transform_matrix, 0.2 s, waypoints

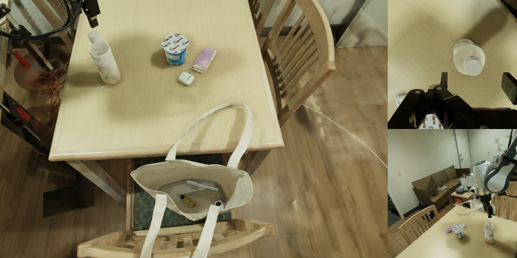R 439 -56 269, -6 -6 -100, -51 86 -2, 70. Camera 560 -702 740, 13 44 -89, 96 -27 1
matrix: -0.856 -0.513 -0.059 0.439 -0.511 0.858 -0.055 -0.056 0.079 -0.017 -0.997 0.269; gripper: 0.070

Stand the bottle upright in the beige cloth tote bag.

matrix: -0.837 -0.545 -0.057 0.441 -0.543 0.839 -0.039 -0.049 0.069 -0.002 -0.998 0.259
